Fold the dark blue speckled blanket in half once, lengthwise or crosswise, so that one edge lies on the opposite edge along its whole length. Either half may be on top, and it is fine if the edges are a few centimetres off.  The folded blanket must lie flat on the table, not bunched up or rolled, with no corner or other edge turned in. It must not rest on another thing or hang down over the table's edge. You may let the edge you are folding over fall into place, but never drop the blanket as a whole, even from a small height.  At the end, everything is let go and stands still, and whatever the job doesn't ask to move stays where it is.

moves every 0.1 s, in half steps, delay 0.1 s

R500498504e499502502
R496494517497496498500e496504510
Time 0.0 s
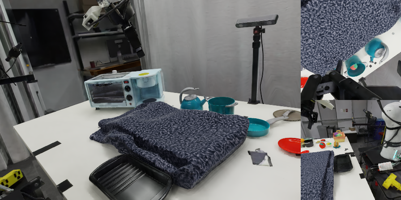C519 R491513414526590536483467593088e377422334

R494490536494492494500e494508520
R489484562489486491500e490516534
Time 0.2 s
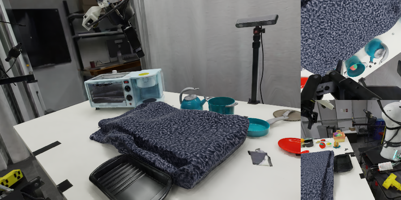C519 R491513415525590536482468593088e377422335

R486482581484480488500e489524550
R481488597478476486500e491532563
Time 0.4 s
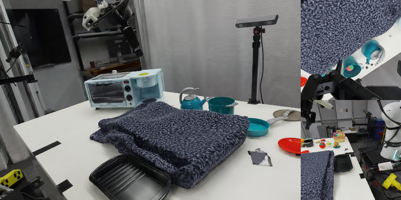C519 R489513420526590536478469593088e376423336

R472504608473474487500e492540576
R462524616469472490500e497548586
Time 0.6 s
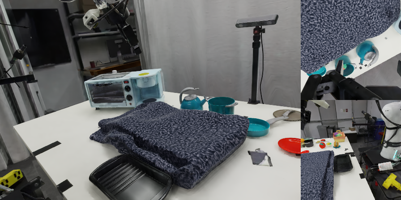C519 R487512428527590534470474592088e376424340

R457548620465472492500e504556595
R450572620463472495500e512564600
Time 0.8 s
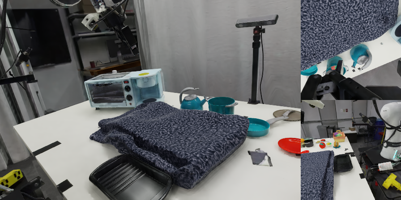C519 R483514437527591531462481590088e376427345

R448596616461472499500e524572603
R445616609460474503500e535578601
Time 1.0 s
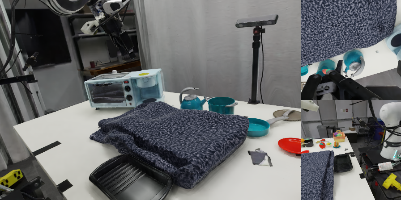C519 R477520446525593526454488588088e376431351

R443630601462474507500e547582598
R441636593465476511500e556584590
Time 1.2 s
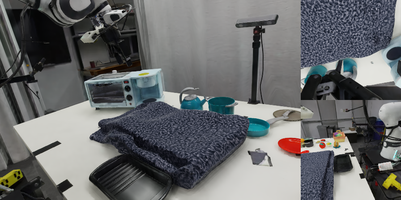C519 R471529454523596519447496585088e378436358

R440634583467478515500e564582581
R440626576472480518500e571580571
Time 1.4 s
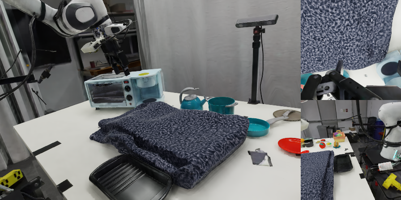C519 R465541461518597513441501580088e381441364

R443612568478484519500e573576561
R450594560483488520500e570568550
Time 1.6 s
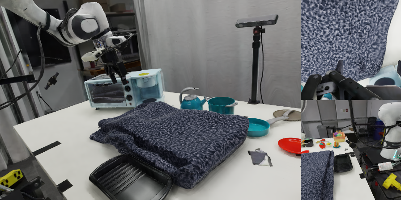C519 R459551466513599507436503577088e386446369

R456574550487490517500e565560539
R465552544489492517500e559552530
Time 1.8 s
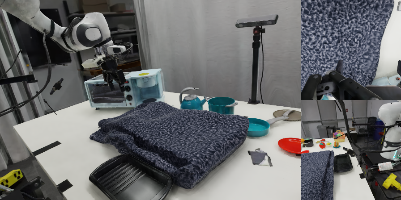C519 R454560470508600504433502574088e390450372

R475534536491496514500e550542522
R486516526492498509500e538532515
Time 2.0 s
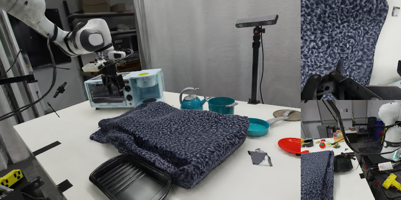C519 R450564472503600502431501572088e394453374

R498504518495500504500e525522509
R504496509
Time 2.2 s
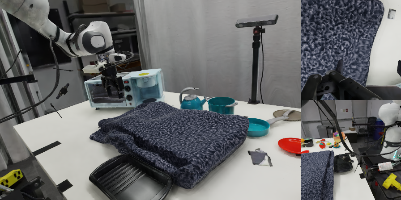C519 R448566474501600502430499571088e396455375

R506494506
R505494503
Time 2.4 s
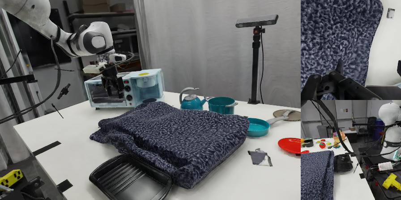C519 R448566475500600502430499571088e396456375

R505494503
R505496503
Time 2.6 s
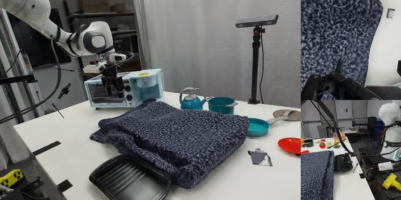C519 R448566475500600501430499571088e397456375

R503498502
hold
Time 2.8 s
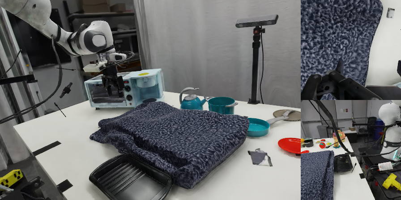C519 R449566475500600500430500572088e397456375

hold
hold
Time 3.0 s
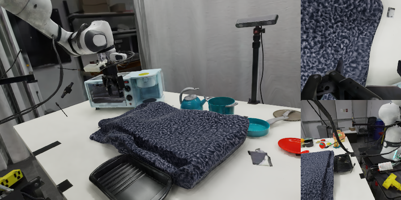C519 R449566475500600500430500572088e398457375

hold
hold
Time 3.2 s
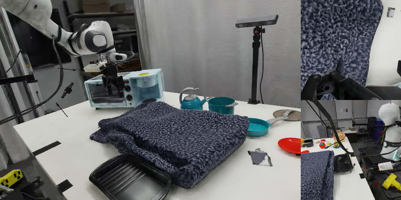C519 R449566475500600500430500572088e398457375

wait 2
R497522501
R494546506
R493574507
R494594513
